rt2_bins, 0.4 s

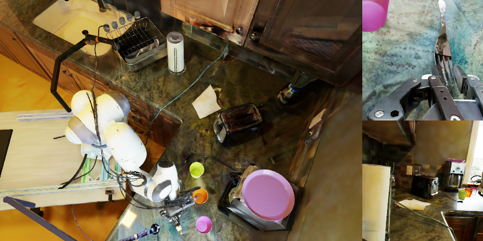R 376 -445 20, 8 -63 -78, -90 -38 22, 28. Camera 375 -519 1281, 5 45 -89, 100 -7 2

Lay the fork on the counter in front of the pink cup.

0 128 128 128 128 128 128 241
